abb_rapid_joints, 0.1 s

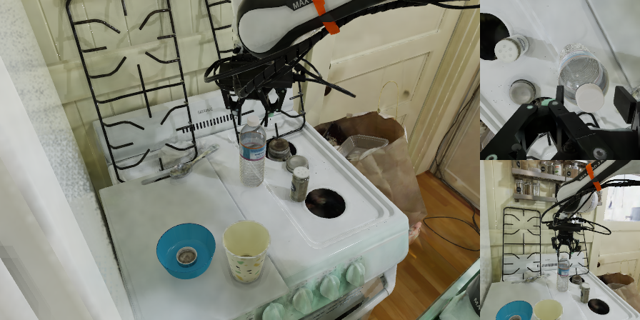R joints -14 7 27 -116 -3 122 57, 559 126 193, 0 -1 -100, 68 73 -1, 55. Camera 31 548 681, 60 -44 -67, -59 -81 0
MoveAbsJ [-13.6,7.0,27.1,-116.5,-3.4,122.4,56.9], vmax, fine, tool0;
g_MoveTo 55.3;

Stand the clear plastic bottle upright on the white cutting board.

MoveAbsJ [-13.6,7.0,27.1,-116.4,-3.4,122.3,56.9], vmax, fine, tool0;
g_MoveTo 50.9;
